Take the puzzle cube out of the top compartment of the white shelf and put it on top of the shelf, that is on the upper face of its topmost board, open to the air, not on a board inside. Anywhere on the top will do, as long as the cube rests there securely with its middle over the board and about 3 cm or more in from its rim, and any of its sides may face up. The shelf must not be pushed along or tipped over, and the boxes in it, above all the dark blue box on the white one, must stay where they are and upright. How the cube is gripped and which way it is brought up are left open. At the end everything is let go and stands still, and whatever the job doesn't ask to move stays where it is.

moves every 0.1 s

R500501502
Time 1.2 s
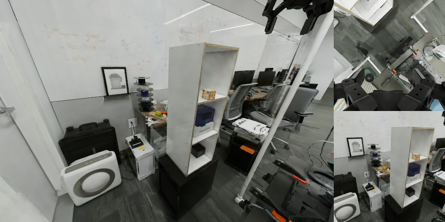C523 R587482350498600501598502482085

R499503507501499500500
R497507514502498501500
R495512521503497502500
R494517528504497502500
R493521534505496502500
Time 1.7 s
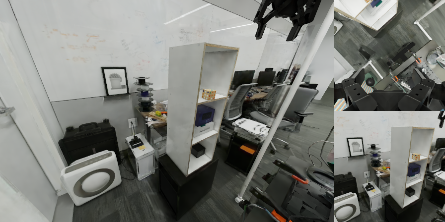C523 R585485359496600506599505485085

R493524539506495503500
R492528541507494503500
R492531544508494503500
R491533545509494503500
R491534545510493503500
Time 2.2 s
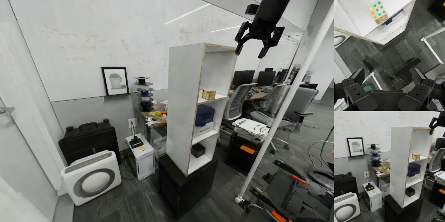C523 R582496377491598517599510495085

R492536544510492503500
R492537542510492502500
R493538539511492502500
R493537536512492502500
R494537533512492502500
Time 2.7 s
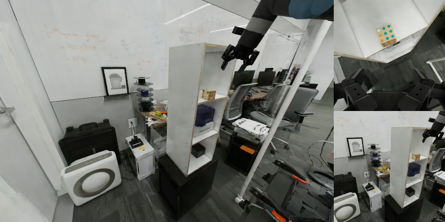C523 R578513398483592536598514511085

R495536529511492501500
R496535524511492500500
R496532520511492500500
R497530516511492500500
R497528512511492500500
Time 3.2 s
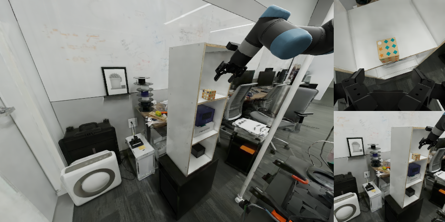C523 R576526409477583550596510526085

R498525508511493499500
R498523506510494499500
R499520503509494499500
R499517501508494499500
R499514499507495499500
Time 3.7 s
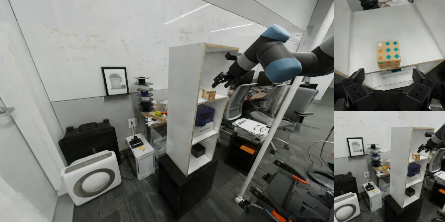C523 R575534412473575561593503537085

R500513498506497499500
R500511497505497499500
R500508497503498499500
R500506498
R501504498
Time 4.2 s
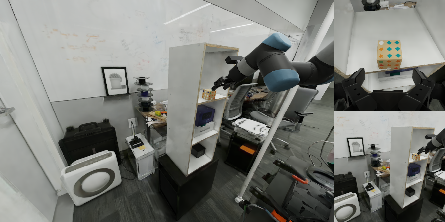C523 R574537411472571565591500540085

R501504498
R501503498
R501503498
R500502499
hold
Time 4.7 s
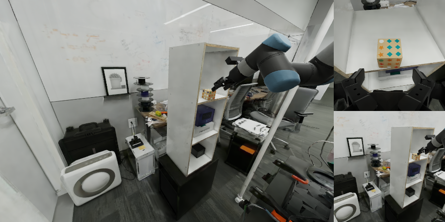C523 R575537411472571564591500540085

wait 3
R496506511
R487521536
R477537557
R477538553501499500500
R487521527
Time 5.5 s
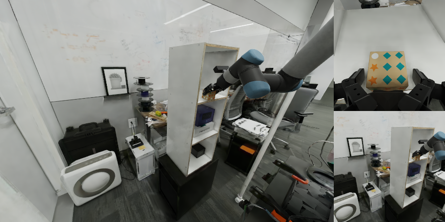C523 R568549428471571564591500541085

R496505507
R499498500
R499499501
R499499501
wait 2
R499499500500500500460
R499500501500500500460
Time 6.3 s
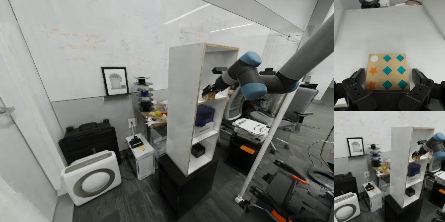C523 R568550429471571564591500541076

R499500501500500500460
R500500501500500500460
R500500500500500500460
R500500500500500500460
R502494499500500500460
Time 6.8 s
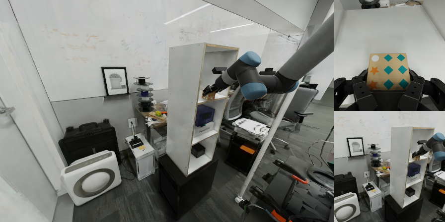C523 R567550429471571565591500541057

R507479495
R514457489
R521439481
R524429472
R525428464
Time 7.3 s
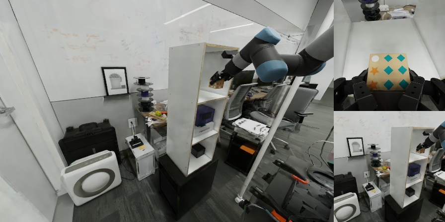C523 R575527421471571564591500541057

R524434459
R520445459
R515459464
R509475475
R505489488
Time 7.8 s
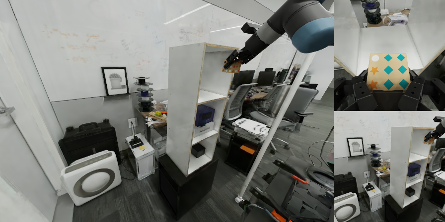C523 R581507406471571565591500541057

R502498497
hold
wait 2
R501493503
R499472509
R497443514
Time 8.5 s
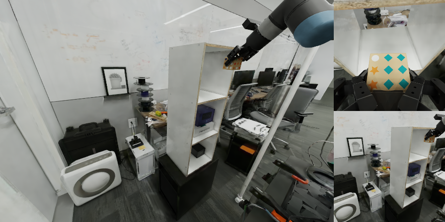C523 R581501407471571564591500541057

R494421514
R494413508
R494420501
R496443497
R497473498
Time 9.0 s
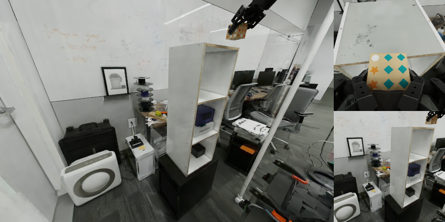C523 R579469410471571564591500541057

R499492499
R499498500
R499498499
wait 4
R496500508
R486501528
R472506552
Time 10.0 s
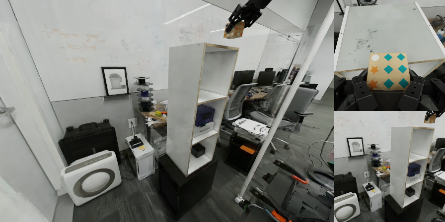C523 R576468416471571565591500541057

R460512567
R458517564
R467516545
R484510521
R496504506
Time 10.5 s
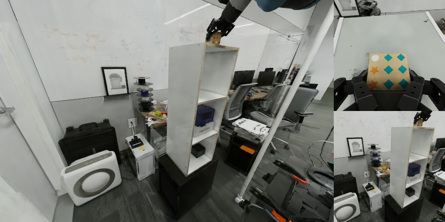C523 R563473436471571565591500541057

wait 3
R500502500
R500503500
R500504500
R500504500
R500504500
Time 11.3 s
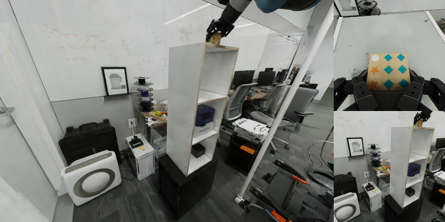C523 R563474436471571565591500541057

R500504500
R500503500499500500528
R500503500499500500528
R500502500499500500528
R500502500500500500521
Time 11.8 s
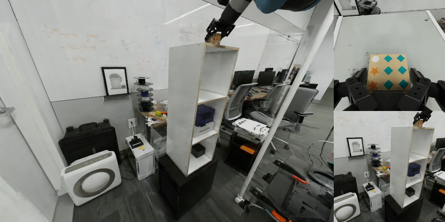C523 R563475436471571564591500541081

R500501499500500500508
R500501500
hold
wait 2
R507484487
R518457462
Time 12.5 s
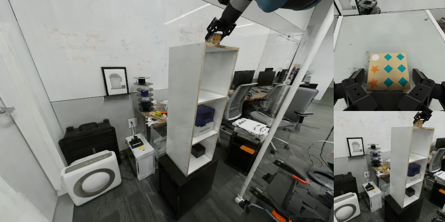C523 R564472434471571564591500541085

R522446451
R514465467
R505490490
R501500500
hold
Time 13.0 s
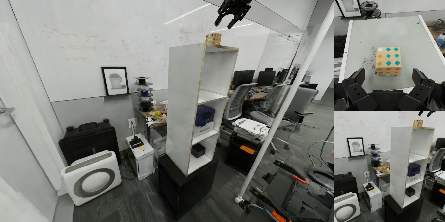C523 R569461424471571564591500541085

hold
hold
hold
hold
hold
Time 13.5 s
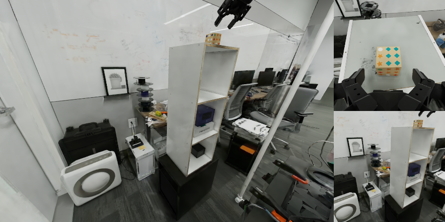C523 R569461424471571564591500541085

hold
hold
hold
hold
hold
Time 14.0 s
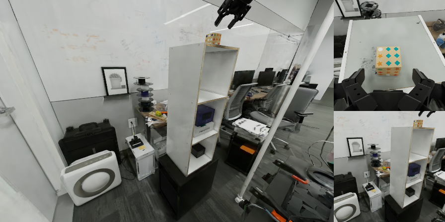C523 R569461424471571564591500541085

done
